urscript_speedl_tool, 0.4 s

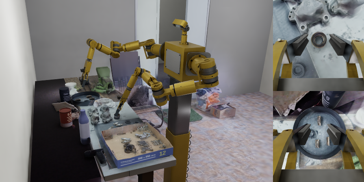R -478 713 2112, -29 95 -11, -35 0 94, 43. L -153 826 1764, -43 90 4, 9 0 100, 55. Camera 869, 0 34 94, 100 0 0

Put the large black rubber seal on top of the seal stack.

speedl(in_tool([0.000, 0.000, 0.000, 0.00, 0.00, 0.00]), a=5) # right
rq_move(132) # right
speedl(in_tool([0.028, 0.005, -0.136, 0.00, 0.01, 0.00]), a=5) # left
rq_move(95) # left
